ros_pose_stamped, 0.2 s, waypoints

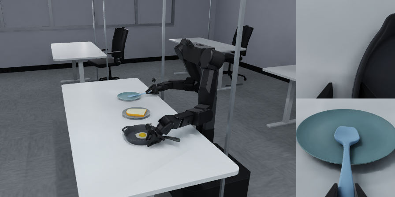R 235 -419 37, 96 -8 -27, -7 -100 4, 16. L 516 400 20, 67 -10 -74, 12 -96 24, 27. Camera 971 1696 796, -31 -89 -34, -94 33 0
right_pose: {position: {x: 0.2353, y: -0.4191, z: 0.0371}, orientation: {x: 0.798, y: -0.018, z: 0.602, w: 0.037}}
right_gripper: {position: 0.0165}
left_pose: {position: {x: 0.5164, y: 0.4003, z: 0.0201}, orientation: {x: 0.926, y: 0.101, z: 0.351, w: 0.092}}
left_gripper: {position: 0.0270}

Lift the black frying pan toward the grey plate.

right_pose: {position: {x: 0.2353, y: -0.4192, z: 0.0372}, orientation: {x: 0.798, y: -0.018, z: 0.601, w: 0.037}}
right_gripper: {position: 0.0000}
left_pose: {position: {x: 0.5161, y: 0.3982, z: 0.0189}, orientation: {x: 0.927, y: 0.101, z: 0.350, w: 0.093}}
left_gripper: {position: 0.0170}
